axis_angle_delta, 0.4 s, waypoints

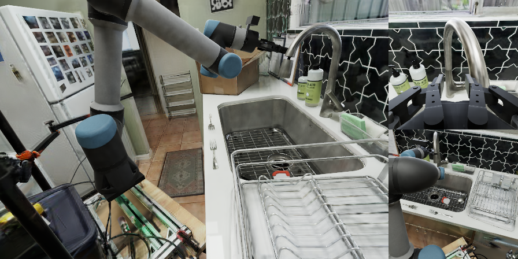R 653 -274 314, 65 -66 -38, -71 -70 0, 34. Camera -112 -623 429, 56 70 -45, 72 -68 -17

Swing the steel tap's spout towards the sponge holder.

position: -1.4 -2.4 -0.1; rotation: -0.28 -0.32 0.90 1.4; gripper: 3.4
